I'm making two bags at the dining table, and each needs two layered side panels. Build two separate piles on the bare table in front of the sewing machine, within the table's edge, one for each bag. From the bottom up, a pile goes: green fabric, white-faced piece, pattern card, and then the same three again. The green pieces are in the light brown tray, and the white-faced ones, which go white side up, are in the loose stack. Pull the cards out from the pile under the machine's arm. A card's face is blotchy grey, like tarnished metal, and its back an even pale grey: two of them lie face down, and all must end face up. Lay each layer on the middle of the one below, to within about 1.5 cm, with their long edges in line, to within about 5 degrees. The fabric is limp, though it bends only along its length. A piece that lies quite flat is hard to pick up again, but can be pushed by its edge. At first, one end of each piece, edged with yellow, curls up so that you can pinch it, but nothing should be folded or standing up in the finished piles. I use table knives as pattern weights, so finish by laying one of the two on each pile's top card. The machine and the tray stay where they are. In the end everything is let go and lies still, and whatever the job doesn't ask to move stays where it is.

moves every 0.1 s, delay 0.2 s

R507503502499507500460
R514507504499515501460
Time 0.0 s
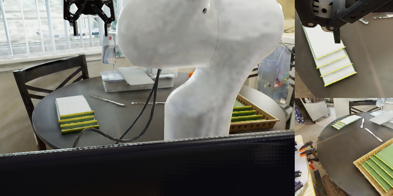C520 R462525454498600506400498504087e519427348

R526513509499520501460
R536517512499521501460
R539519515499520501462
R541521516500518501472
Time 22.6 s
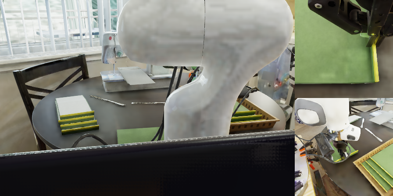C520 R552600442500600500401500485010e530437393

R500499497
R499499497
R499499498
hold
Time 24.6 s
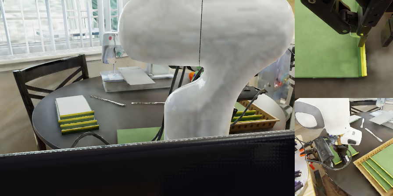C520 R557601441500600500401500486027e533438394

R504513505
R504511505
R503509505
R503509505
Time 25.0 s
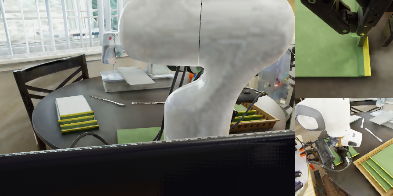C520 R557602441500600500401500486027e534439396

R503508505
R503508504
R502506503
R501504502
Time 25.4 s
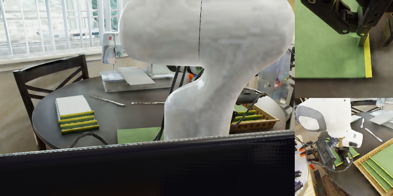C520 R558603442500600500401500485027e535439397

R500502501
R500502501
R500502501
R500502501
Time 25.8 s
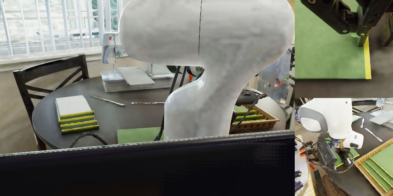C520 R558604442500600500401500485027e535440398

R500502501
R500502501
R500502501
R500502501
R500502501
R500502501
R500498501
R500494501
R500484501
R500474501
R496470501500492500500
R488468500499485501500
R476468500499479501500
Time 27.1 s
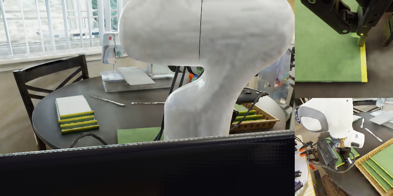C520 R559603443501600501401501484027e534440397

R467470499498475501500
R458473499498475501500
R453475500498476501500
R458478498498480501500
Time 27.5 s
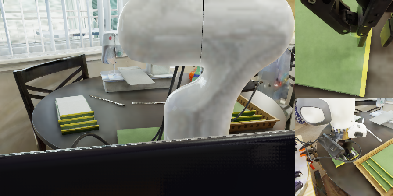C520 R554597448501600501406501465027e531436392

R457481499498481501500
R456482499498482500500
R453483501498482500500
R464485498498487500500
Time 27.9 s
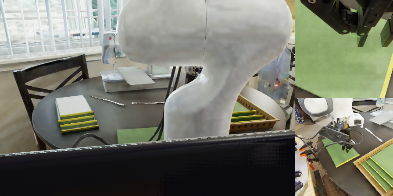C520 R542593451500600502416501446027e527434389

R464486500497488500500
R464486503497487500500
R459486506497486499500
R466487504498488499500
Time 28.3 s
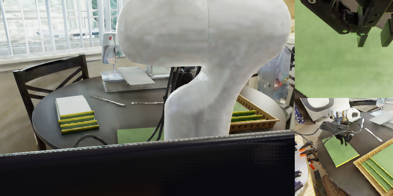C520 R530591454500600502424501434027e524434387

R464488504498488499500
R463489504498488499500
R459490506497487499500
R467491504497490498500
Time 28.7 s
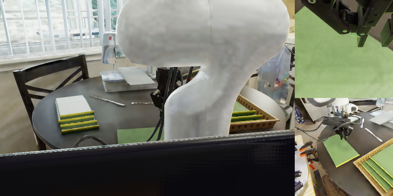C520 R519589457499600502434501425027e522434387

R466493506497489498500
R465495507497489498500
R460496509497488498500
R468497506497490498500
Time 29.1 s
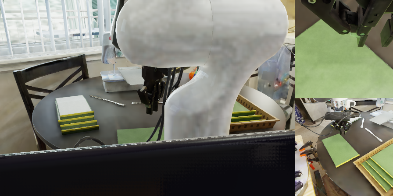C520 R507587461498600502443501418027e519434387

R467498507497490497500
R466498508497489497500
R461498510498487497500
R469498507498490497500
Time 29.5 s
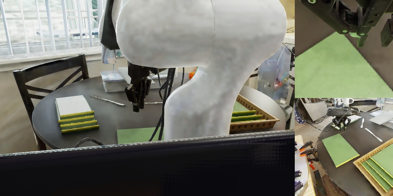C520 R495587464498600502453501412027e516435390

R468498507498489497500
R467498508497489497500
R462498511497487497500
R470498509498489497500
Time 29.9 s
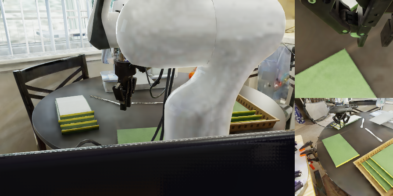C520 R484587468497600502464501407027e513437393

R469499510498488496500
R468500510498486496500
R464500512498484496500
R471500509498487496500
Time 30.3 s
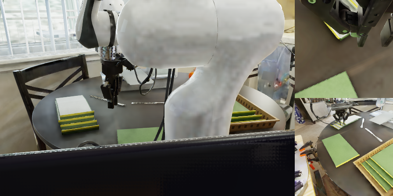C520 R472586471497600502474501403027e510440396

R470501510498486496500
R469501511499484496500
R466501513499482496500
R462503514499479496500
